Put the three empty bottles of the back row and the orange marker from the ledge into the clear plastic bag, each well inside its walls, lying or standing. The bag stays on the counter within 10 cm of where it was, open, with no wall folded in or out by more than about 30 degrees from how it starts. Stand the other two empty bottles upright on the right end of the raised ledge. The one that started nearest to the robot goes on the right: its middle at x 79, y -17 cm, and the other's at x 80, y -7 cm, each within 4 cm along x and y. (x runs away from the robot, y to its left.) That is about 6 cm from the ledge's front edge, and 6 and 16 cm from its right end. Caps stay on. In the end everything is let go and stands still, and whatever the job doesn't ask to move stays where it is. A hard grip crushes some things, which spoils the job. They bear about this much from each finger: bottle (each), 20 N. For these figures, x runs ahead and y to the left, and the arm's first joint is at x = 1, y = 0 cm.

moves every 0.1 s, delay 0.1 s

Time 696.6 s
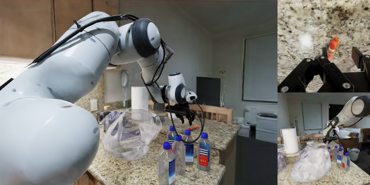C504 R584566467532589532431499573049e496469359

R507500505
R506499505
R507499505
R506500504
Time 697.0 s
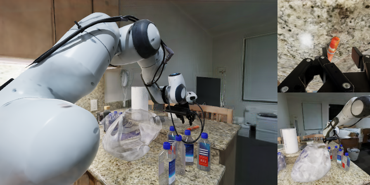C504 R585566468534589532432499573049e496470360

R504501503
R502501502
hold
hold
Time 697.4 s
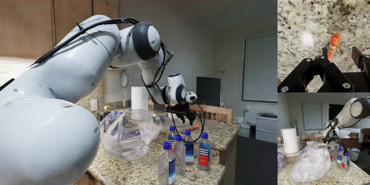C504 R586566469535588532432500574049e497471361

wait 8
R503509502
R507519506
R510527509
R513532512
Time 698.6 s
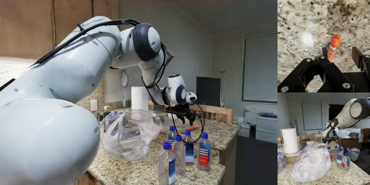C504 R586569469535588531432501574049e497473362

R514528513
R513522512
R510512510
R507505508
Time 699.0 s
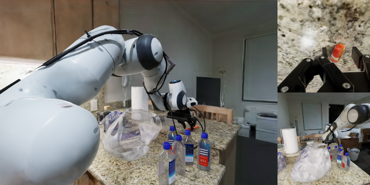C504 R589577471535589531432502573049e499479365

R505501506
R504500505
R503501503
R501502502
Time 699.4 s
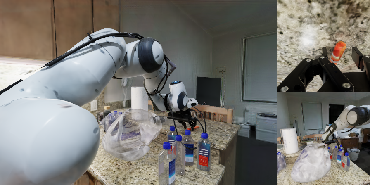C504 R590576472536588531432501574049e500480365

R500503502500500502460
R499502501500500502460
R498502501500500501460
R498501500499499501463
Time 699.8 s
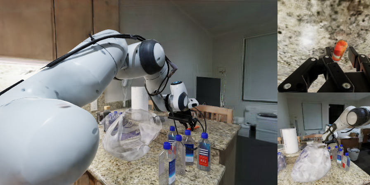C504 R591577473535588532433500574032e501481365

R498500499499499501473
R498500499499499501482
R499500499499499500482
R499500498499499500482
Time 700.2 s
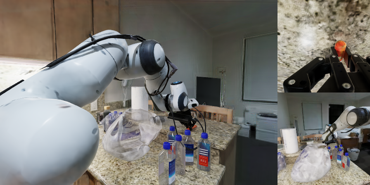C504 R590577473534588532433499574018e501481365

R495486496499498500490
R491472493499497501490
R482463487497492503490
R473458481496488505490
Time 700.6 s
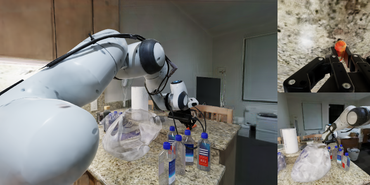C504 R590574474533589532431500572018e501479364

R465460475496485506490
R460463470496483505490
R457467468497482504490
R455470467497481504490
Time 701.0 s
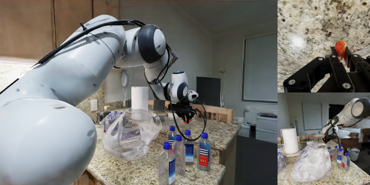C504 R583564471525591534422499562018e500471358

R453472466499481503490
R453473465500480502490
R453474464501480501490
R453474463501480499490
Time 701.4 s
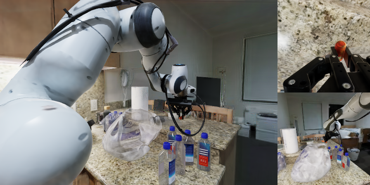C504 R573555466515591538411495545018e498461349

R453475462503479498490
R453476462504479497490
R454478462505479496490
R455480462506479495490
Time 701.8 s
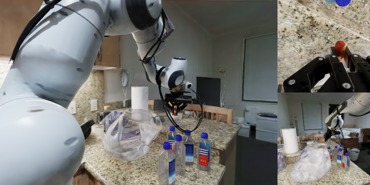C504 R559546459503589545403493521018e492451339

R456482462506479495490
R456484462506479495490
R455487461505479496490
R454490461504478497490
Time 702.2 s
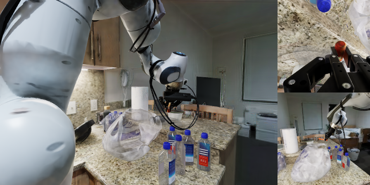C504 R547540454494585553400494498018e486445331

R453495461503478499490
R453499462503479500490
R454507464500480502490
R455513465498480504490
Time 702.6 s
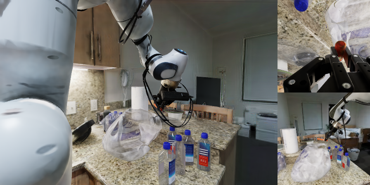C504 R533538447479581554404493473018e480442326

R457521469495481503490
R460527472493482503490
R462533475491483500490
R465537477488483498490
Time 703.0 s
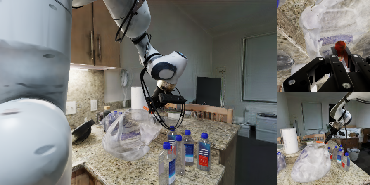C504 R520542442464581546412487455018e478441325

R468542479486482495490
R470545481485482494490
R472547484484483492490
R474547486483484492490
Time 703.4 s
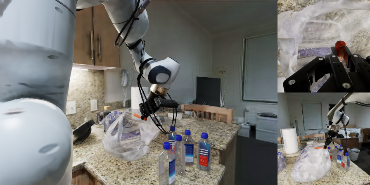C504 R510551438460586531421485441018e479442327

R476547489483486491490
R478546492484488491490
R480546495486491492490
R482547498488493493490
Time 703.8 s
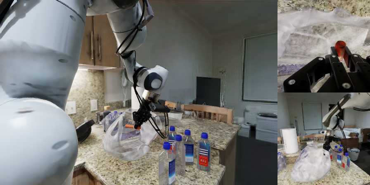C504 R500564436463592510432480429018e483445333

R485548502490495494490
R487549506493497494490
R488550509495500494490
R489550510496501495490
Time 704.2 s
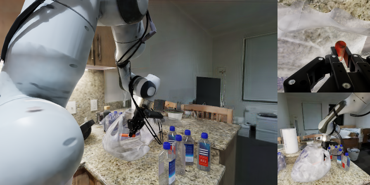C504 R493576437464593502437477426018e486449340

R495538507497502495490
R497535507498502495490
R499532506498503495490
R498531505498503495490
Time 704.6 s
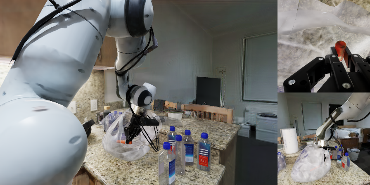C504 R489586440464593501437476426018e489454346

R500525503498503495490
R500523503498502495490
R502520502498502495490
R502519502498502494490
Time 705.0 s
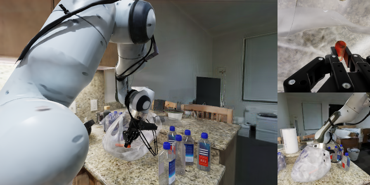C504 R487591441463593501437476426018e491457349

R502518501498502494490
R502518501498502494490
R502517500499502495490
R503517500499502495490
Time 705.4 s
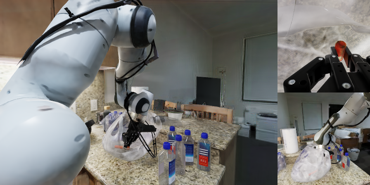C504 R486594442464593500437476426018e492459351

R503516500499502495490
R504514499498502495490
R504511498498502495490
R505509498498502494490
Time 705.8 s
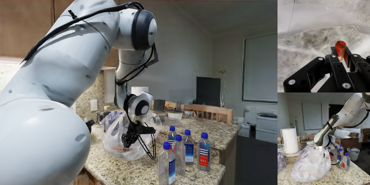C504 R485597443463593501437475426018e492460352

R506508497499502494490
R506507497499502494490
R506507497498502494490
R504506496498502495490
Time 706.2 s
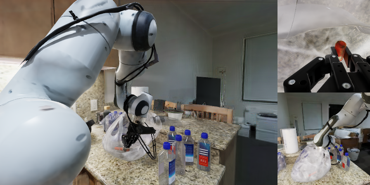C504 R486597443466594501436477427018e492460353

R501505496499501497490
R500502497
R501501497
R501499497
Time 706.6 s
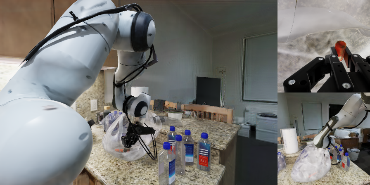C504 R486599443468595500435478428018e491460353

R501499498
R500498499
R500498499
R500498499
R500498499
R500498499
R500498499
R500498499
R500498499
hold
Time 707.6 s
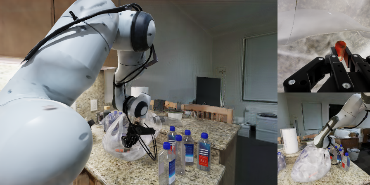C504 R487599442468595500434478428018e491460353

hold
hold
hold
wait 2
R499499500500500501522
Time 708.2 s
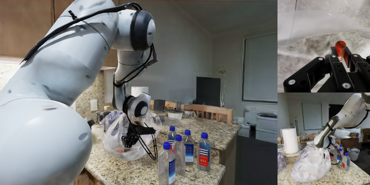C504 R487599442468595500434478428018e491460353

R500499500500500500522
R500498500500500500522
R501497500500500500514
R506484496500500500506
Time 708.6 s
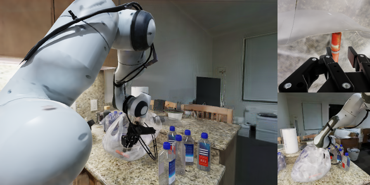C504 R487598442468595500434478428041e491459352

R512470491
R517457486
R520448482
R520448479500501501500
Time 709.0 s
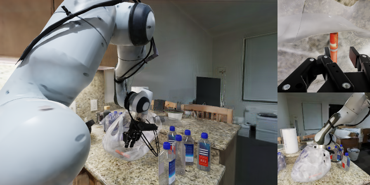C504 R492590440470595500434479428040e490455348

R518451478501501501500
R518458474503503500500
R518464471504505499500
R519470467506507498500
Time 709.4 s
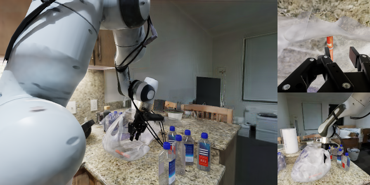C504 R499578436471596502432481430040e486449340

R521474464507508497500
R523477463509510495500
R525480462510511494500
R526481461510511493500
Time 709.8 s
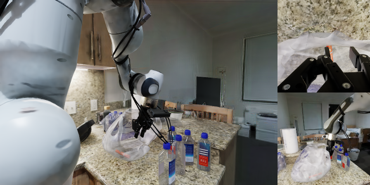C504 R507570425476596512424488436040e478442328

R527481461509511493500
R527480462508511495500
R527480463507511496500
R528480464506510498513
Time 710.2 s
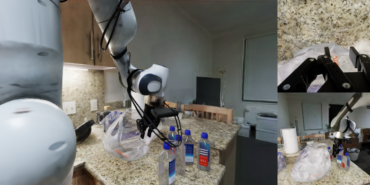C504 R515566415482597519418496443040e470439320

R528480465505510499513
R528481466505510500510
R527481466505510501500
R523482468505509502500
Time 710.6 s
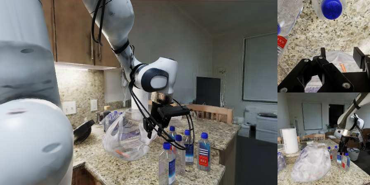C504 R525561402488596524411500454053e463437313

R519484472504508503500
R515486477504507503500
R508489487504504503500
R506491491504503502500
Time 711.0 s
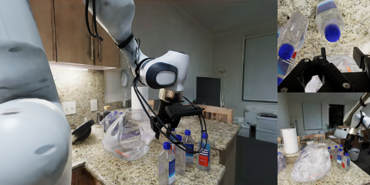C504 R531558394489596527408500461053e460437309

R505492493504502502500
R506492493503502502500
R506492494503502502500
R505492495503502502500
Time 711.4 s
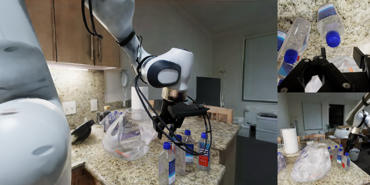C504 R534557390490595528407501464053e459437308

R505493495503502502500
R504493495503502502500
R504493495503501502500
R503494498503501502500
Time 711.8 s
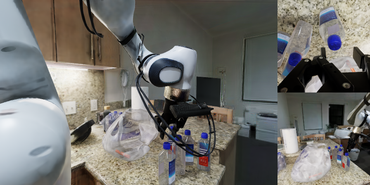C504 R536556388491595529406501467053e458437307

R501494500503500502500
R500495502503500502500
R499496503503499502500
R499496504503499502500
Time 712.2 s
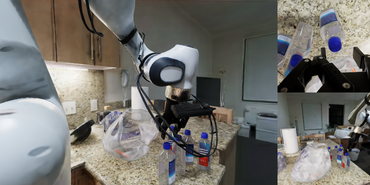C504 R536555387491595529405501468053e458437306

R499496504503499502500
R500496504503499502500
R500496503
R501497503
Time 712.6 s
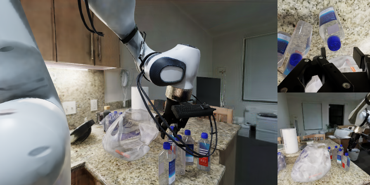C504 R536555387489594531406500467053e457437306

R501498504
R500499504
R500500503
R500501502
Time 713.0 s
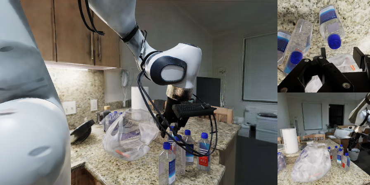C504 R536554387489594532406500466053e458437306

hold
hold
hold
hold
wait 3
